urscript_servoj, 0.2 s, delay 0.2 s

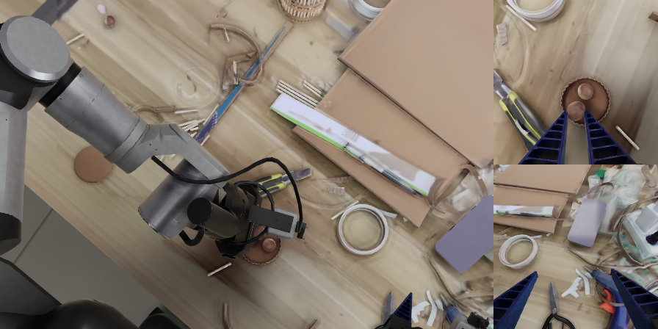R joints 18 -36 12 -135 -14 48 -73, 344 -228 115, 76 19 -62, 23 -97 0, 103. L joints -68 60 -98 -120 41 40 58, 274 89 39, 16 -38 -91, -92 -39 0, 24. Camera 171 32 1023, 19 14 -97, 61 -79 0
servoj([0.3150, -0.6281, 0.2103, -2.3529, -0.2376, 0.8325, -1.2681]) # right
rq_move(1) # right
servoj([-1.1860, 1.0391, -1.7166, -2.0912, 0.7084, 0.6970, 1.0133]) # left
rq_move(195) # left

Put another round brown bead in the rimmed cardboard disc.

rq_move(0) # right
servoj([-1.1671, 1.0213, -1.7191, -2.0653, 0.6921, 0.6866, 1.0101]) # left
rq_move(222) # left
